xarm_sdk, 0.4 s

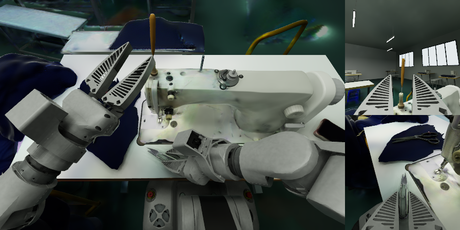R 454 158 21, 25 57 -79, 92 -39 0, 23. L 569 216 303, 77 -58 25, -60 -80 1, 51. Camera 304 145 531, 51 0 -86, 1 -100 0
right.set_servo_cartesian([453.8, 158.3, 20.8, 179.9, -38.2, 66.8])
right.set_gripper_position(160)
left.set_servo_cartesian([569.2, 216.1, 302.9, 1.7, -75.7, 141.4])
left.set_gripper_position(362)

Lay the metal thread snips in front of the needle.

right.set_servo_cartesian([453.7, 158.1, 20.8, 179.9, -38.3, 66.8])
right.set_gripper_position(0)
left.set_servo_cartesian([573.5, 209.7, 307.0, 0.9, -73.5, 141.8])
left.set_gripper_position(370)
